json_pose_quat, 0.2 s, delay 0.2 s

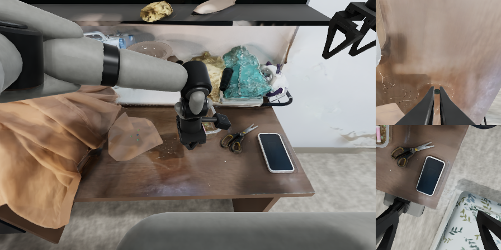R 477 -298 339, 13 14 -98, 35 -93 -9, 89. L 411 45 71, 0 -1 -100, -98 -19 1, 6. Base. Camera 62 58 527, 69 -1 -72, 0 -100 1
{"right": {"position": [0.477, -0.298, 0.339], "rotation": [0.060, -0.980, -0.172, -0.079], "gripper": 0.089}, "left": {"position": [0.411, 0.045, 0.071], "rotation": [0.006, 0.773, -0.635, 0.001], "gripper": 0.006}, "base": [0.000, 0.000, 0.000]}

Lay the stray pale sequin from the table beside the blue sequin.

{"left": {"position": [0.437, 0.094, 0.068], "rotation": [0.008, 0.770, -0.638, 0.002], "gripper": 0.003}}
